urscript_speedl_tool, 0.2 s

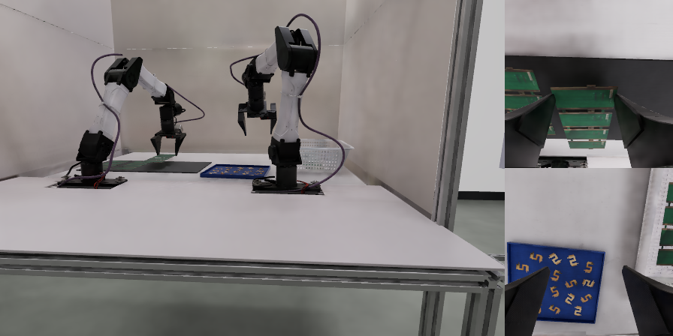R 22 73 1197, 7 78 62, 100 -5 -5, 94. L -375 176 1325, 0 98 18, 100 1 -6, 78. Camera 226, 0 18 98, 100 0 0

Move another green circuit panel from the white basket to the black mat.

speedl(in_tool([0.019, 0.146, 0.022, -0.02, -0.09, 0.06]), a=5) # right
rq_move(0) # right
speedl(in_tool([-0.004, -0.006, 0.036, -0.02, -0.02, 0.00]), a=5) # left
rq_move(154) # left
